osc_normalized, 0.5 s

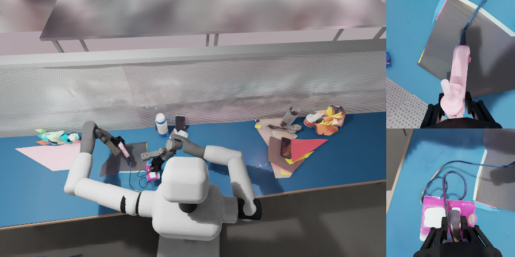R 274 243 160, -26 56 -79, 91 42 0, 21. L 430 473 145, 14 -31 -94, -63 70 -32, 32. Camera -181 -12 1388, 52 2 -85, 5 -100 1

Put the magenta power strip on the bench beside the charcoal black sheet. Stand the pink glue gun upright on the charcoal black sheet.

[0.025, -0.092, -0.520, -0.165, -0.083, 0.003, 0.99, 0.001, 0.006, -0.476, 0.094, 0.271, 0.007, 1.00]
